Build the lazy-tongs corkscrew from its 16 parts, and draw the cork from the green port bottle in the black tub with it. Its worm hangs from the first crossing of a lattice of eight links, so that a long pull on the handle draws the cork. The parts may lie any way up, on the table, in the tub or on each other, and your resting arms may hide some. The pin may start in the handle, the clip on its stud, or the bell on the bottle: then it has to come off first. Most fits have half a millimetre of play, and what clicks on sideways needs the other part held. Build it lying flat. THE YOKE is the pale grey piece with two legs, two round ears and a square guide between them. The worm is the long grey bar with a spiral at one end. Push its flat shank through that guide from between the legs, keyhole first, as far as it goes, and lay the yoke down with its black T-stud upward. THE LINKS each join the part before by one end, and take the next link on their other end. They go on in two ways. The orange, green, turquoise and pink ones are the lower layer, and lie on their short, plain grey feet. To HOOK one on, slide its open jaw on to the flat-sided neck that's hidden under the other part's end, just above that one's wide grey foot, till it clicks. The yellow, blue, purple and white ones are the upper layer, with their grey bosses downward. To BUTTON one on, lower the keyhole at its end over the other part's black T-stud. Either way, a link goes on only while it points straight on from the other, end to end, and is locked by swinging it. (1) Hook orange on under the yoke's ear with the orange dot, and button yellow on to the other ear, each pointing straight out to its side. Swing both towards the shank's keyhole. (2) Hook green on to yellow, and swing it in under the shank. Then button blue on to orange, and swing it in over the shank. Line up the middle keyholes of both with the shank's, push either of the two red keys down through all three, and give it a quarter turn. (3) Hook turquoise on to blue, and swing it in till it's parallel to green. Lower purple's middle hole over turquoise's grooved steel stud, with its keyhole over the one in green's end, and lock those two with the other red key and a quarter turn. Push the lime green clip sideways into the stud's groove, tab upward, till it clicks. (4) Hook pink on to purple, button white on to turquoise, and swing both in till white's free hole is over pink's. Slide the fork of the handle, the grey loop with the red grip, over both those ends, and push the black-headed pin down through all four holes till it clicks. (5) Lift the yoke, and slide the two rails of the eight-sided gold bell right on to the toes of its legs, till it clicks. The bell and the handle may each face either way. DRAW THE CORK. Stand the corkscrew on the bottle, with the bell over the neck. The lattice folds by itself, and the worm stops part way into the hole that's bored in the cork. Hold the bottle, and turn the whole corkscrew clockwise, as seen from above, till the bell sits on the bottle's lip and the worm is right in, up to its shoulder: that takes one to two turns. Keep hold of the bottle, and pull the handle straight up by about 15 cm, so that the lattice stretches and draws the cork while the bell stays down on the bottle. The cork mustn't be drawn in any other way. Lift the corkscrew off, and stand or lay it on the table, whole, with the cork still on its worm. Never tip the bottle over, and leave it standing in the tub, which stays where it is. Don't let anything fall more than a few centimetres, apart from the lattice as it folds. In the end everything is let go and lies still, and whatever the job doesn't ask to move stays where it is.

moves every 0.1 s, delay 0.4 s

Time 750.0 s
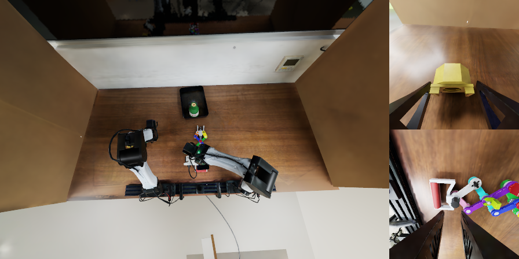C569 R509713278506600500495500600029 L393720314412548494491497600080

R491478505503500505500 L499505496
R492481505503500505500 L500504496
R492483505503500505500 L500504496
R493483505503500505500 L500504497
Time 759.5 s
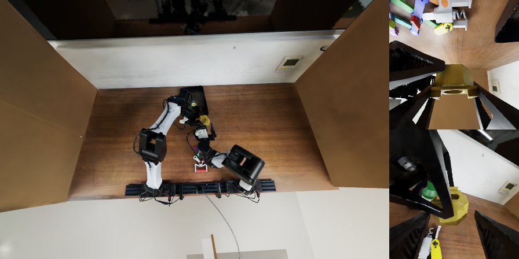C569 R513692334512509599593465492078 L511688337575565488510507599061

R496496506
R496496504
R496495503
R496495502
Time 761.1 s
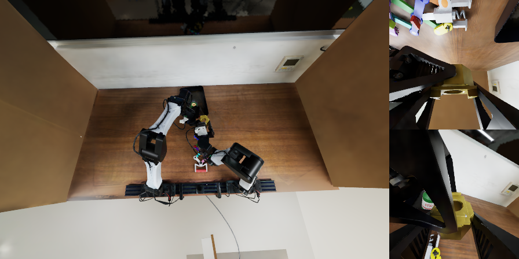C569 R512691337510508599594466494061 L511688337575565488510506599061

L500500500500500500514
L500500500500500500509
L500500500500500500507
R503501500 L502500497
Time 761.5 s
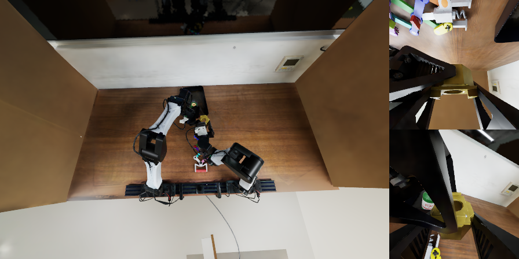C569 R512691337510508599594466494061 L511688337575565488510506599061

R503501500 L502500497
R503501500 L502500497
R503501500 L502500497
R503501500 L502500497
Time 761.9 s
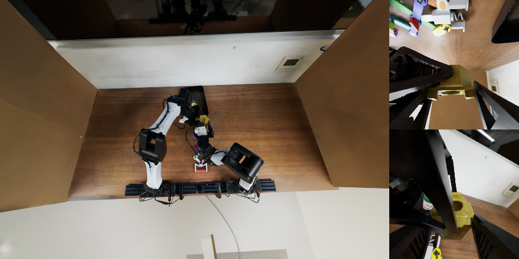C569 R511691337509508599594466495061 L511688338575566489509506599069

R503501500 L501500497
R503501500 L501500497
R502501500 L501500497
R502501500 L501500497
R502501500 L501500497
R502501500 L501500497
R502501500 L501500498
R502501500 L498499499
R502501500 L495497500499499499500
R502501500 L493495501
L491494501
R502501500 L485488502
R502501500 L479481502
R505501501 L475474505
R509501502500504499490 L475470510505501498500
R506501501500503499490 L480479509508504501493
R505501500 L482489508510507504493
R504501501500497496490 L482500507515511507500
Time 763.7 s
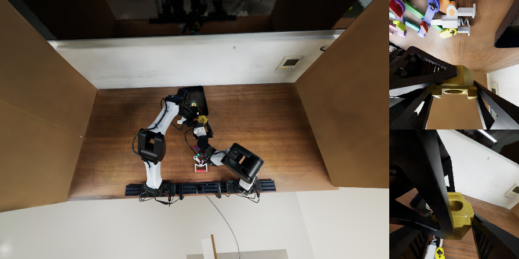C569 R510690337506508600594466497061 L507687336574566486509511599068

R498501500500489493490 L479507510518514510500
R502500503501483488490 L475514509519517514500
R503497507502478485490 L474516511521518515500
R502495507502474482490 L473521511521519516500
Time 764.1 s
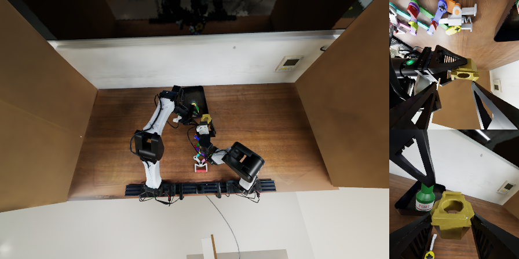C569 R516691339514508599593465489061 L503679334574564482515509598063

R497493507502471481490 L472524510520519517500
R493488506504469482490 L472522509520519518500
R490485506505468483490 L471521508519519518500
R486485505506467482490 L474520507519519518500
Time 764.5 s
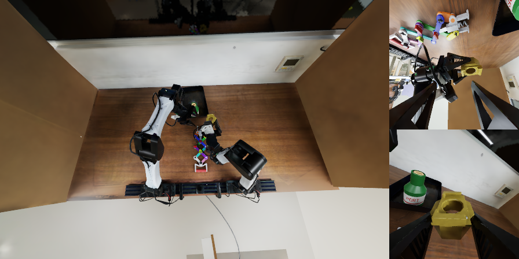C569 R525694341511508599588454494061 L499679332567571480532496595063

R484485503508467482490 L477519505519520518500
R480486502509467481490 L485519504519520518500
R478486500510467481490 L490518507520520518500
R475487500511468481490 L493518509519519518500
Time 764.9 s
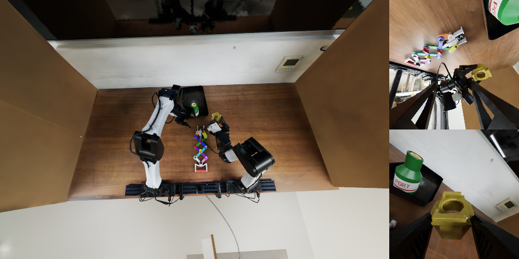C569 R533695345496511599578438510061 L494683332556581482549485586063

R474486501513468482490 L495519510519518519500
R474486503515469482490 L496520511519518519500
R474487505516470482490 L496519511519518519500
R475488504517470482490 L496518512519517518500
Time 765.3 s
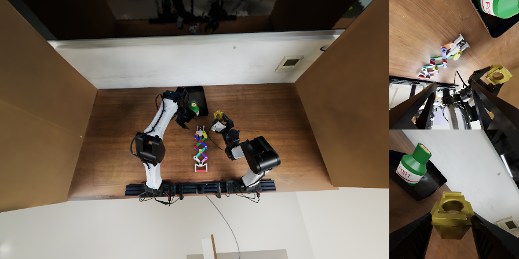C569 R537696348478511597562425523061 L495687330544588484568479570063

R476487503518471483490 L495517513520517518500
R477487503519471483490 L495516514520517518500
R477488502519471483490 L496515514520517519500
R478489501520472483490 L496514515520517518500
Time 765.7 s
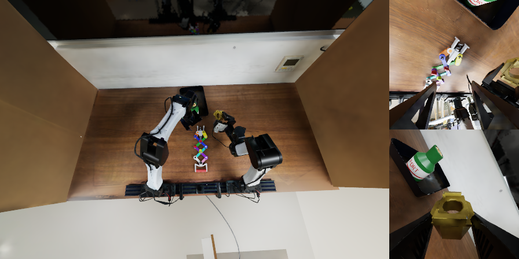C569 R537696351461510592542413527061 L499693329532594490583478551063

R479489500520472483490 L496513515520516518500
R480491499521473484490 L496512516521516518500
R482491499521473484490 L497512516521516518500
R482494498520474485490 L496516518520514517500
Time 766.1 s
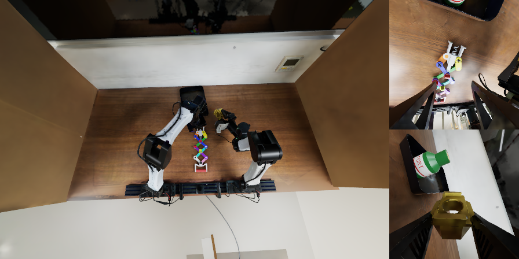C569 R537695354447506584523405521061 L504698329521598499593480529063

R483493498520475486490 L493518520518511516500
R483494496516478489490 L489516520514507514500
R483495494514480490490 L486515520511503512500
R484495494513482492490 L485517521509500510500
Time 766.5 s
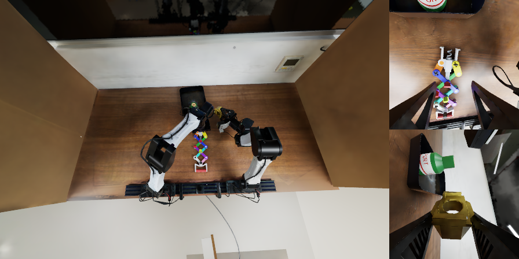C569 R538695357434503575505400508061 L509704329513599512599486507063

R485495495513483493490 L485519519507499509500
R487496496511485494490 L485519517505498508500
R487495495510486495490 L484521517504497508500
R487494495508487496490 L485520516504497509500
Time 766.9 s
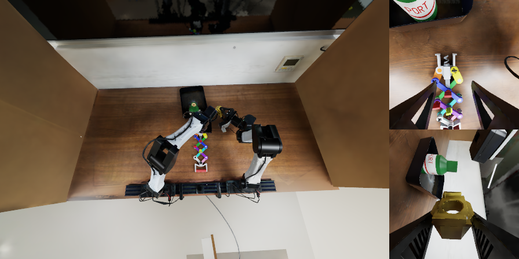C569 R537694358425501566494400495061 L510707330509597520600491496063

R488495497511485494490 L485519514503497509500
R489496499514483492490 L485518513503497509500
R489496498515482492490 L485516514504497508500
R488497496515483493490 L485515514504497508500
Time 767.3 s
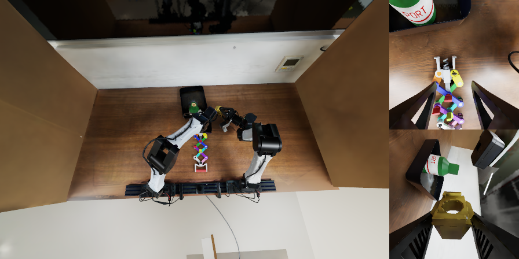C569 R537694359421500561489401487061 L511709332510597522599491494063

R487496493511485495490 L485515514503496508500
R487497492507487497490 L486512511503497508500
R488495493506489498490 L488507510503497506500
R489495494505491498490 L493500509503498503500
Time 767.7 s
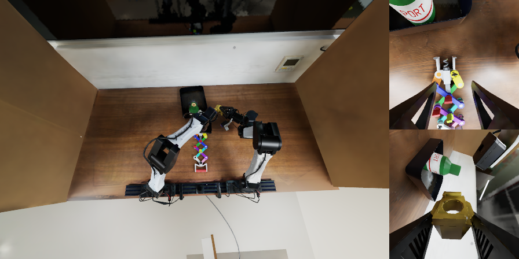C569 R538694361416500555485404477061 L511710332509597523599492494063

R489496494504491499490 L496498506
R489495494504492499490 L499498503
R490497495503493499490 L501499502
R493497496502495499490 L502499501
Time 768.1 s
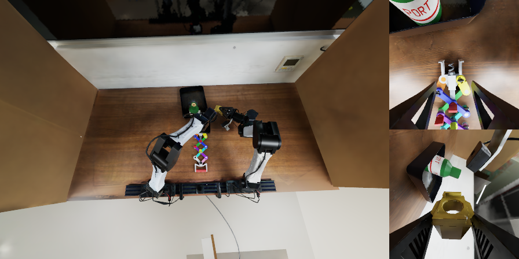C569 R537695361414500551483406472061 L508714334503597524600498496063

R495498497501496500490 L502499501
R496499498 L502499500
R497500499 L502499500
R497500500 L502499500
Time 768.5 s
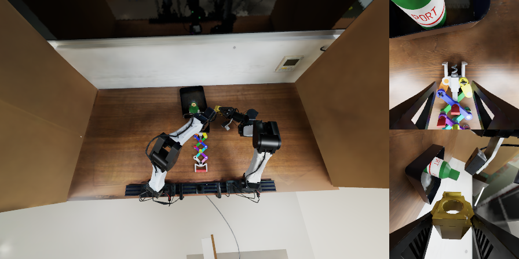C569 R537694360412499547484406468061 L506714335501597525600500496063

L502499500
L502499500
L502499500
L502499500
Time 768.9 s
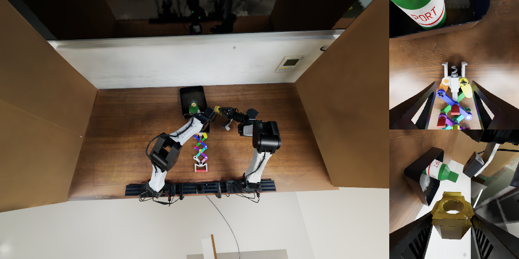C569 R536694359411499545485407467061 L506714335501597525600500496063

L502505503
L502511506
L501515506
L499515505
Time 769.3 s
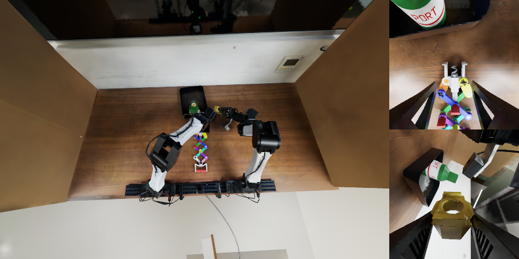C569 R535693359410499544485407467061 L506714335501597525600500496063

L499512504
L499510503
L498508500
L498508500
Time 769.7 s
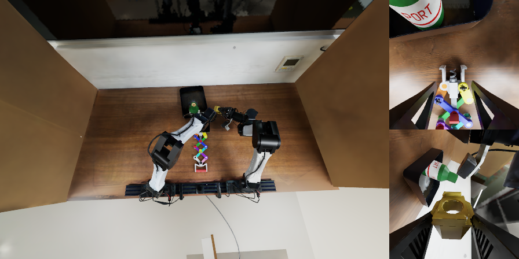C569 R535693359410499544485407468061 L507717336502597526600499496063

L498508501
L498510500
L497510499
L498508499
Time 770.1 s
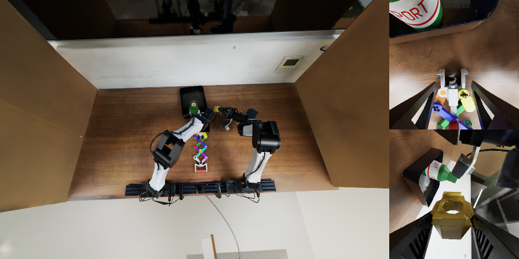C569 R535693359410499544485407468061 L508720338502597526600499496063

L497506498
L497505498
L497504498
L497504497
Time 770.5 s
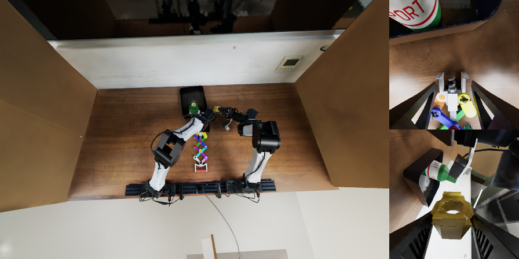C569 R535693359410499544485407468061 L508722339502596526600499496063

L498503497
L498504497
L498503497
L497503497
L498503497
L498503497
L499502498
L499501498
hold
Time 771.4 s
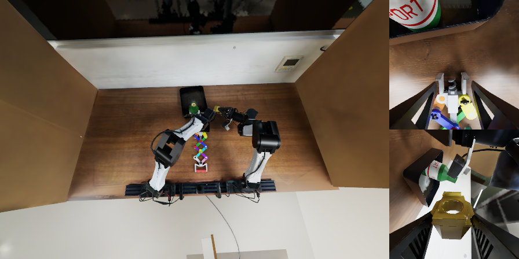C569 R535693359410499544485407468061 L508722339502597526600499496063

hold
hold
hold
L500499500501500500460
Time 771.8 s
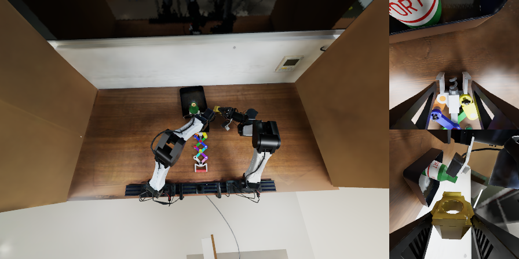C569 R535693359410499544485407468061 L507723338502597525600499496063

L500499500501500500460
L501499501501500500460
L500499501501500500460
L500499501501500500460
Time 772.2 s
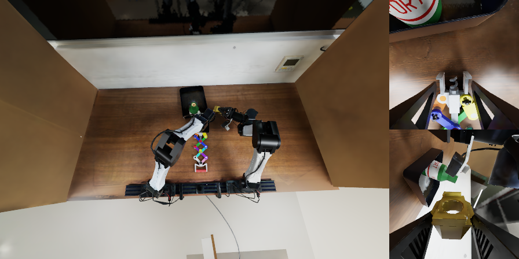C569 R535693359410499544485407468061 L507723338502597525600499496054

hold
L501497500
L502496499502501500490
L502494499
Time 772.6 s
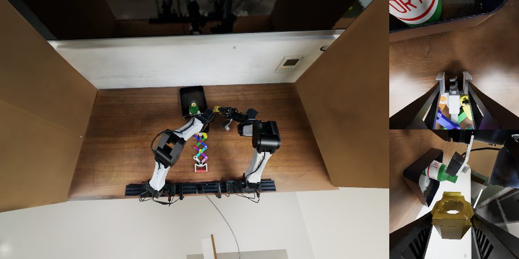C569 R535693359410499544485407468061 L507723338502597525600499496046

L501492500503500500490
L500490501504500500490
L500489501504500501490
L494484502506499501490
L488479503508499501490
L480468502512499501490
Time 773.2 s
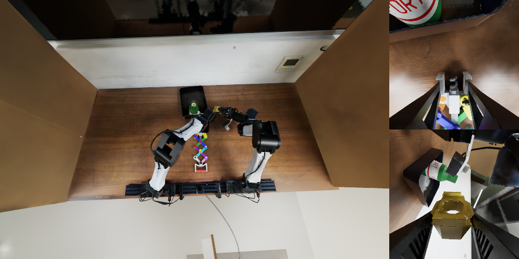C569 R535693359410499544485407468061 L507723338503597526600498496046

L476459502515500500490
L473451503517501500490
L472447505519501500490
L474447503520501500490
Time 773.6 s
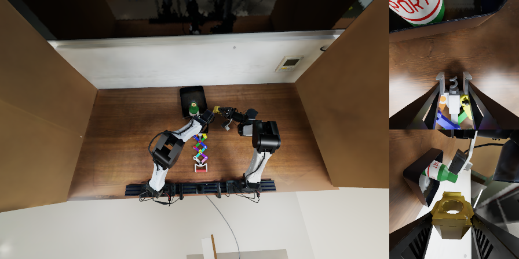C569 R535693359410499544485407468061 L506722337503595530600498496046

L475448501519501501490
L477451499518500501490
L478454499518500501490
L481459500515500501490
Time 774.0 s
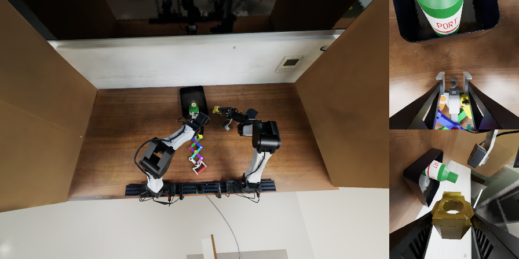C569 R535693359410499544485407468061 L498713336504590543600498495046

L483464501513500501490
L489472504510500501490
L494478505507500500490
L496481505506499500490
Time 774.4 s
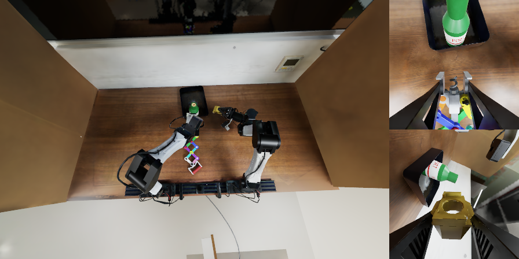C569 R535693359410499544485407468061 L491703333505582557600498494046

L497482505505499500490
L497481505505499500490
L498481505505499499490
L498483505505499499490
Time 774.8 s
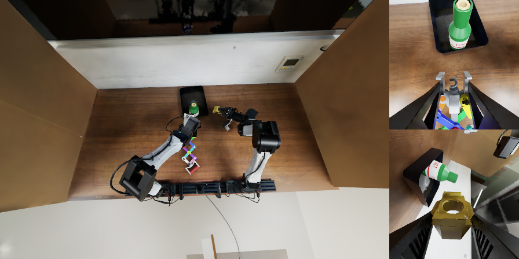C569 R535693359410499544485407468061 L488700333505579561600499493046

L499487505503499499490
L500492504
L501495503
L502495503
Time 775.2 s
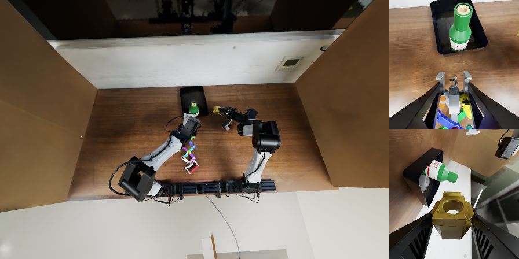C569 R535693359410499544485407468061 L488698333505578563600499494046

L503495503
L503495503
L502496503
L501498501
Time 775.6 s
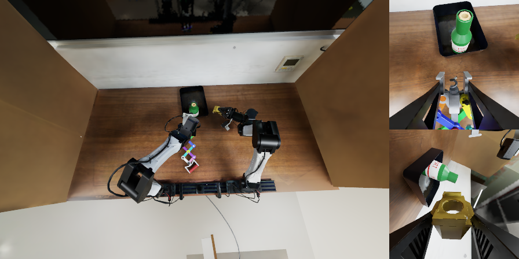C569 R535693359410499544485407468061 L487696333504577564600500494046

hold
hold
hold
R489502498501498500490
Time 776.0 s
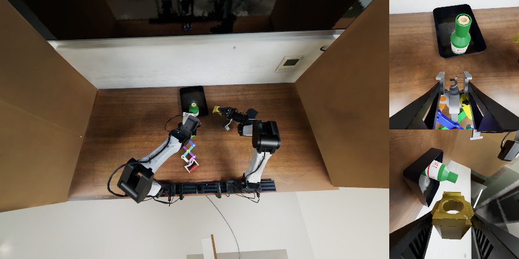C569 R535693359410499544485407468061 L488695334504576564600499494046

R477504496501496500490
R465507494501493500490
R460508493502492500490
R469507495502494500490
R469507496502495500490
R467506496502495500490
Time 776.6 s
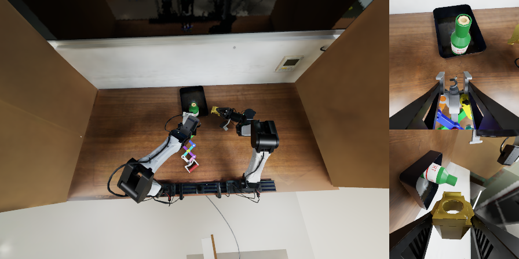C569 R530694358409498541486407466061 L488695334504576564600499494046

R471505497502495500490
R469505496502494500490
R467506496503494500490
R471505496503495500490
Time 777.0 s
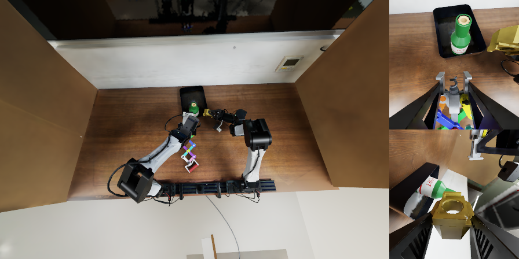C569 R518697356406498533490408463061 L488695334504576564600499494046

R469505495502495500490
R472503496502495500490
R473502497502496500490
R480503498501497500490
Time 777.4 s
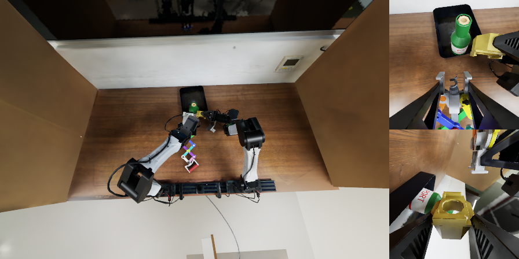C569 R506698354403497525493408461061 L488695334504576564600499494046

R485504499501498500490
R488504499500498500490
R488504498
R489503498500498500490
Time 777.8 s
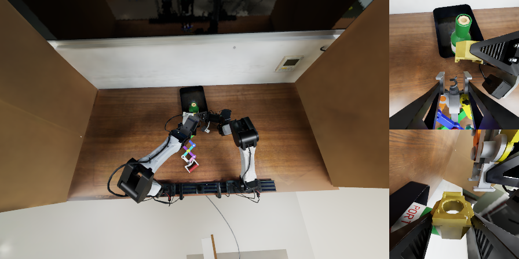C569 R496699352402496518496409458061 L488695334504576564600499494046

R490503499
R493503500
R496502498
R497501495
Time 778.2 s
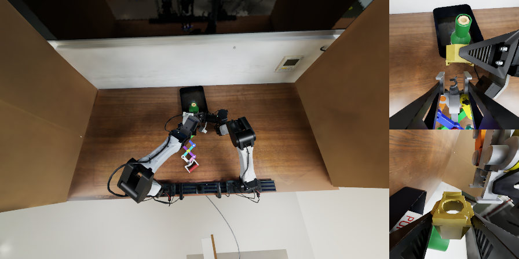C569 R491699351401495515498410457061 L488695334504576564600499494046

R498501494500500499490
R499501494
R501501495
R502501496
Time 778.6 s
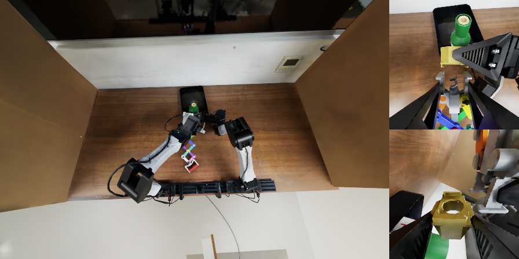C569 R489699351401495514499410456061 L488695334505576564600499494046

R502502496
R502501496
R502502496
R502500497
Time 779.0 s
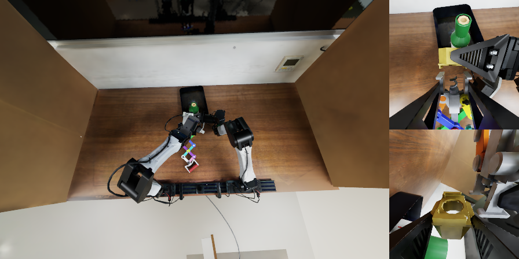C569 R488699350401495513499410455061 L488695334505576564600499494046

R501498498
R501496499
R501494500
R500494500
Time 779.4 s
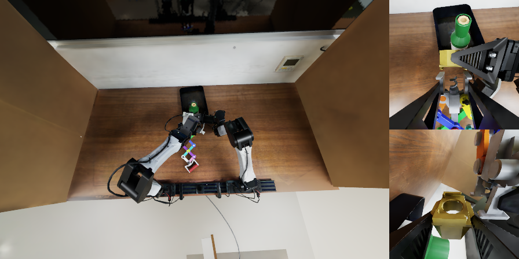C569 R488701350401496513498410457061 L488695334505576564600499494046

R500494501
R500496501
R500499500
hold
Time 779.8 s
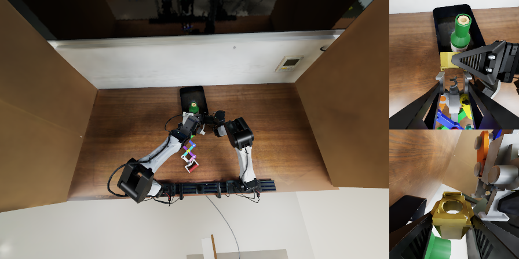C569 R488701349401496514498410457061 L488695334505576564600499494046

hold
R500499500
R500499499501499500490
R500498499
R500498498502499500490
R500498497
R500498497503499501490
R500498497
R500499497
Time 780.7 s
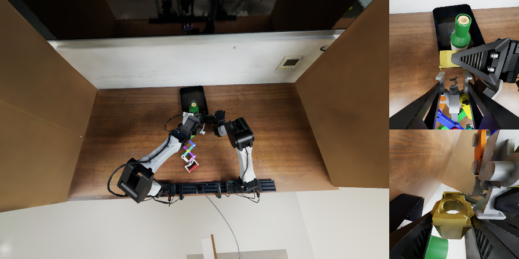C569 R488700349401496514498410456061 L488695334505576564600499494046

R499500496
R499499496
R499498496
R499497497
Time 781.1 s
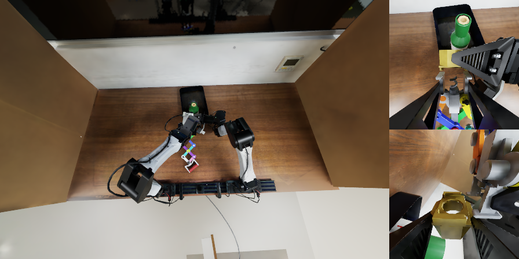C569 R488699349401495514498411454061 L488695334505576564600499494046

R499497497
R499498497
R499498497
R499499498
